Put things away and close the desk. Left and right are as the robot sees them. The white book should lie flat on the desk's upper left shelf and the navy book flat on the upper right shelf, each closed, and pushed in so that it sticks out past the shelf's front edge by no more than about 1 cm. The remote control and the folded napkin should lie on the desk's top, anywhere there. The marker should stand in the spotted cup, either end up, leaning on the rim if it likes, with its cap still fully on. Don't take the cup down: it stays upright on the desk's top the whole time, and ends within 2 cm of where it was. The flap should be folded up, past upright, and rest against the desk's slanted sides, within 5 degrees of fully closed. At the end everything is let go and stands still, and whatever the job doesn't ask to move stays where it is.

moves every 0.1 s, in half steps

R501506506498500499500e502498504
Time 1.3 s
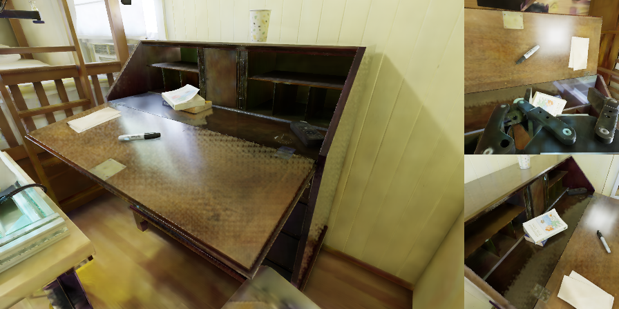C528 R429487412479595523421469553088e347419325

R501520521492504497500e506494515
R501546544486508492500e514488531
R500574571478512486500e523480551
R497606594470516479500e533476571
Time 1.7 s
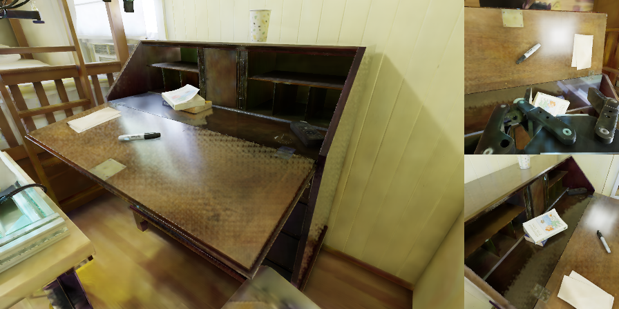C528 R428493418482597519422474556088e348418329

R487632611467516474500e540474589
R471654622467516471500e543474604
R452670627471514469500e545478614
R426680627476510469500e545484621
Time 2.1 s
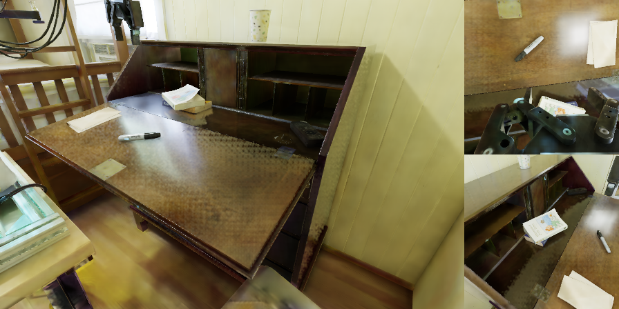C528 R423512434494600506423492563088e353415340

R400686622484506472500e544492623
R371684610493502477500e541500620
R348678594498498483500e536506617
R330666575505496491500e532512609
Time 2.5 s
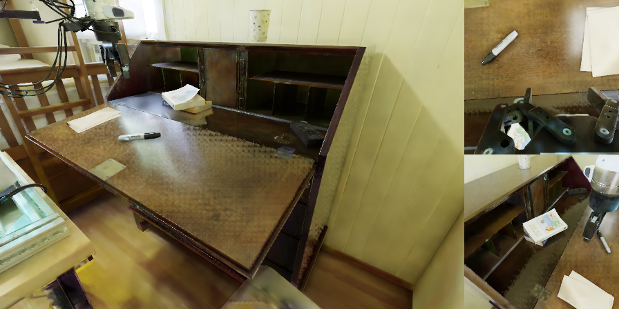C528 R400542453507600500423505563088e359414359

R323648555507496498500e527514599
R326628537510496503500e524516587
R343602519511498506500e519516573
R373576510508500506500e516514558
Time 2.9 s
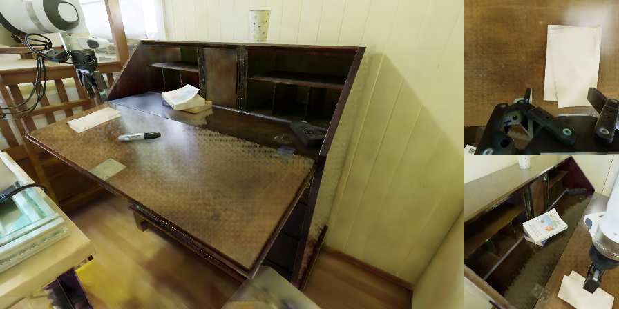C528 R373562459505600504421502561088e362416372

R414550504506500505500e510512539
R456526504e508506522
R486510505
R499502504
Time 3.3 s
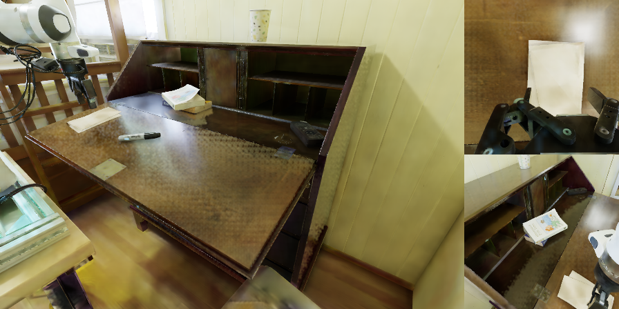C528 R365566459503600505420499560088e363417376

R505500504
R505500504
R505500504
R504500501
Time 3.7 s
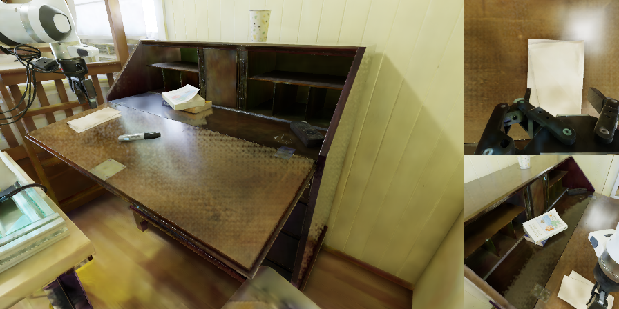C528 R365566459504600506421499561088e363417376

hold
hold
hold
hold
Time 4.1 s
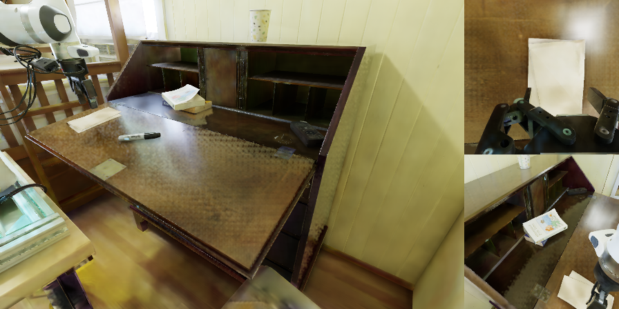C528 R365566459504600506421499561088e364418376

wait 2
R500522503500502500500
R500540503500504500500
R499552504
R502552504499504504500
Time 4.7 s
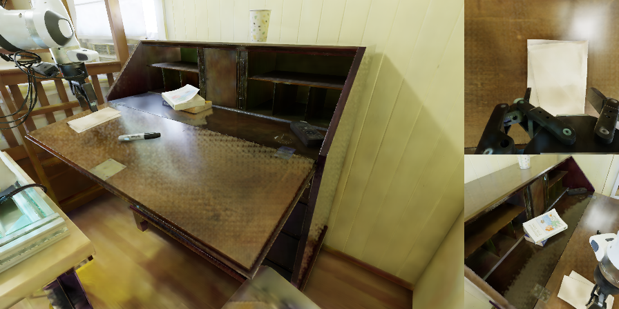C528 R365570459505600507421500562088e366419379

R502546507
R504538511
R505530514
R502526514
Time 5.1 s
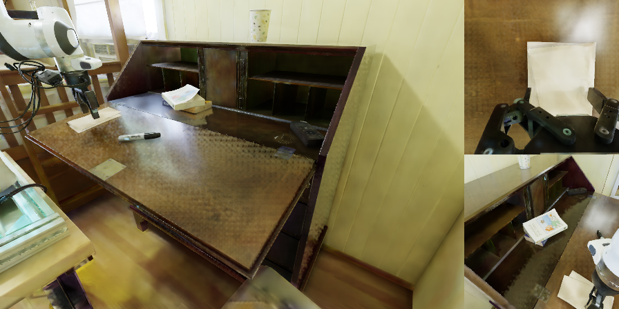C528 R365576458503600507422498563088e370421384

R501524516
R500524513
R502524514
R503518512
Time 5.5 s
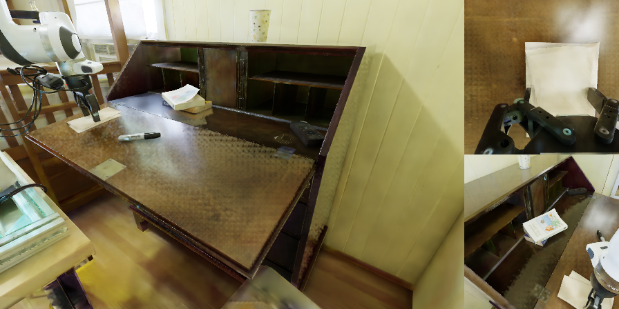C528 R365579458503600507422498563088e371423387

R503512512
R503506512
R503504512
R503502510
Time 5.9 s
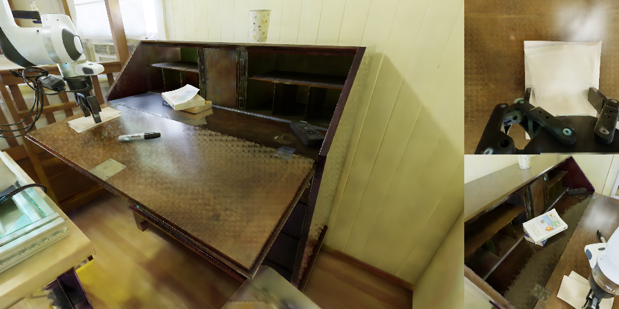C528 R365580460503600507422498563088e372424389

R502502504
hold
hold
hold
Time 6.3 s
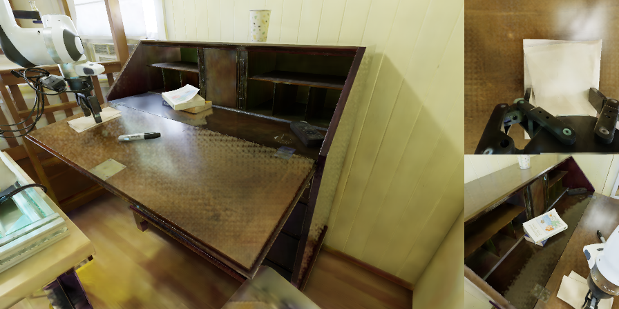C528 R365580460503600507422498563088e372424390

hold
hold
hold
R501498498498502499460
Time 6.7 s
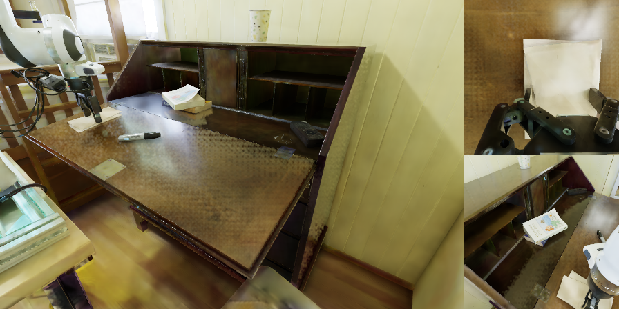C528 R365580460503600507422498563087e372424389

R501500498498502499460
R501498498498502499460
R501504496498500499460
R502510491497500500460
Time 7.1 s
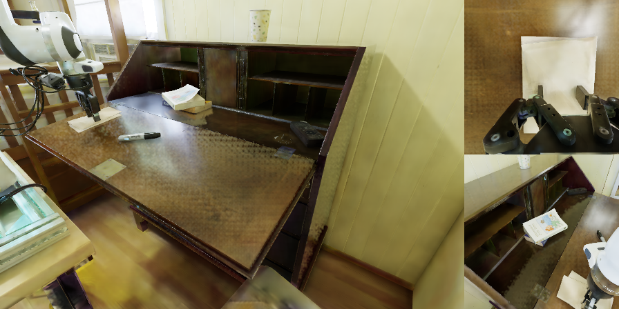C528 R365578462504600508422498563050e371423388

R503514490496500502460
R503518487496500502460
R501520486495500504465
R499522484495500504475
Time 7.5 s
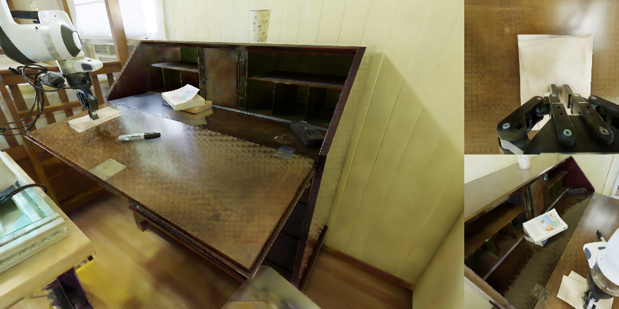C528 R365577462505599509422498562015e370423388

R505524481493502502484
R505524481493502502486
R505522481493502502486
R505522481493502502486
R505522481493502502490
R505522481493502502490
R505522481493502502490
R505522481493502502490
R510482480493502502490
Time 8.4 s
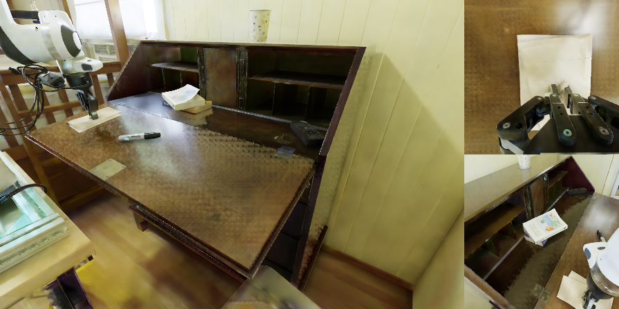C528 R365577462504600509422498563014e370423387

R518442481493502502490
R525404481493500502490
R529370485
R524390486
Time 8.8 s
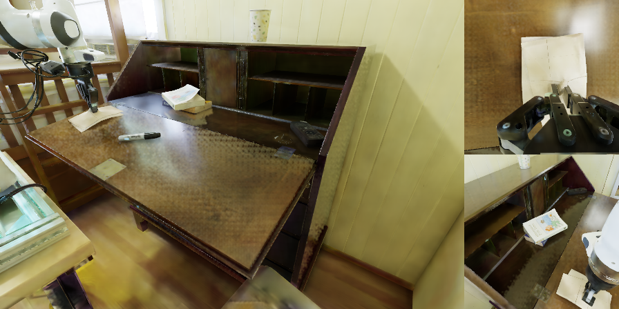C528 R367567463502600505424498565014e367419380

R516424482502494497490
R510462477502494497490
R507488475
R506498477
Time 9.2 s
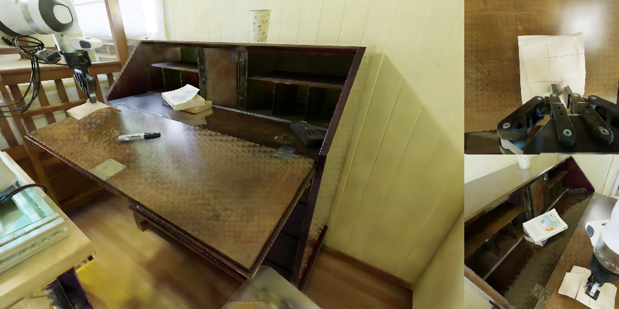C528 R368560462504600506423499564014e361416373

R505498481
R504494488
R505494494
R501494498
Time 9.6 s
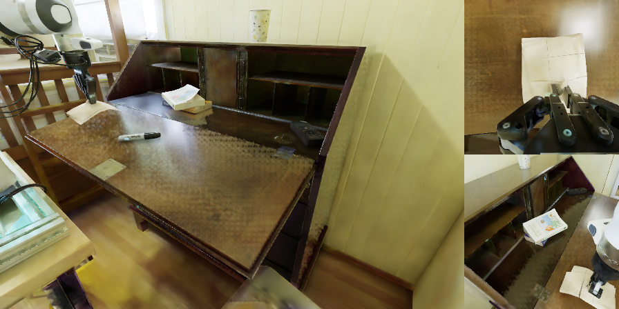C528 R369560460503600506423499563014e361416371

hold
hold
hold
R499502504
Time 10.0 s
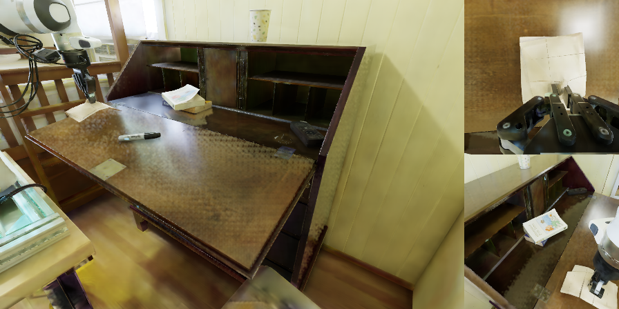C528 R369560460504600506422499563014e360416370

R499502504
R499502504
R499502504
hold
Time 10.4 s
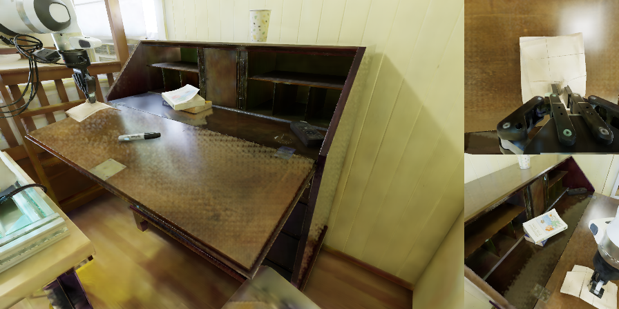C528 R369560460504600507422499563014e360416370

hold
hold
hold
hold
